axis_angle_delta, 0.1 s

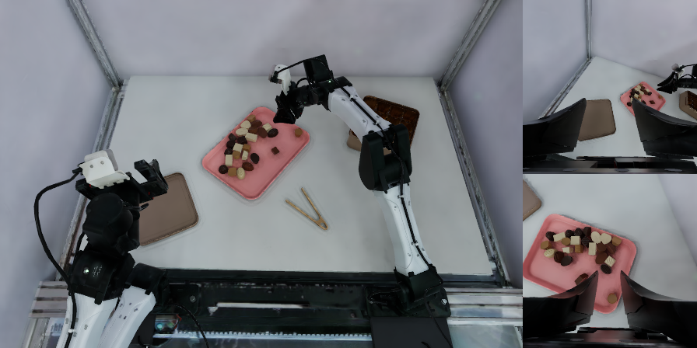R 540 7 96, 23 80 -56, 96 -28 -2, 39. L 213 324 296, 97 22 -7, 23 -95 21, 90. Camera -178 35 946, 51 2 -86, 2 -100 -1

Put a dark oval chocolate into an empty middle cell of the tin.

right position: -1.0 1.5 -3.2; rotation: -0.38 0.13 0.91 4.8; gripper: 4.1
left rotation: -0.21 -0.98 -0.02 0.1
